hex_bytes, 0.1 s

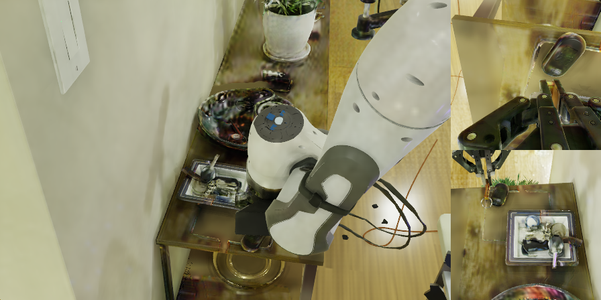R 84 729 708, 3 93 37, -100 1 6, 9. Camera 803, 0 62 78, 100 0 0

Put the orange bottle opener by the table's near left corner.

82476680081E7D9839FEF
